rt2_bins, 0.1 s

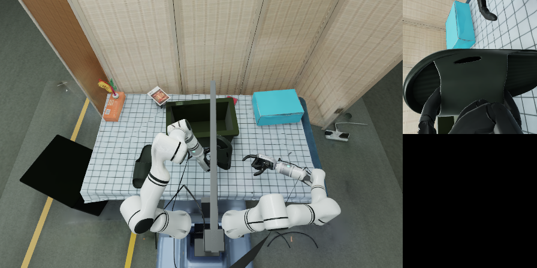R 273 -230 183, -30 90 32, 85 41 -34, 95, tips -30 72 138, -37 152 143, -34 80 86, -46 80 70, -60 81 55. L 331 -66 228, 71 -55 -44, -48 9 -88, 80, tips 35 79 131, 50 146 141, 45 79 82, 56 80 65, 68 77 50. Camera -99 15 1277, 46 0 -89, -1 -100 -1

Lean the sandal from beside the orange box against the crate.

0 128 128 128 128 128 128 8 128 128 128 128 128 128 128 128 128 128 128 128 128 128 128 130 128 127 133 131 140 168 128 128 128 128 128 128 128 128 128 128 128 128 128 128 128
